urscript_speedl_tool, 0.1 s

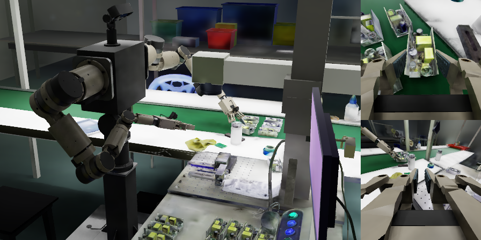R 45 679 1771, 84 32 45, 50 -9 -86, 13. L 340 834 2175, 50 70 -51, -71 0 -71, 49. Camera 833, 0 34 94, 100 0 0

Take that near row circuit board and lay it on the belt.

speedl(in_tool([0.000, 0.000, 0.000, 0.00, 0.00, 0.00]), a=5) # right
rq_move(211) # right
speedl(in_tool([-0.008, 0.000, 0.005, 0.00, 0.00, 0.00]), a=5) # left
rq_move(238) # left
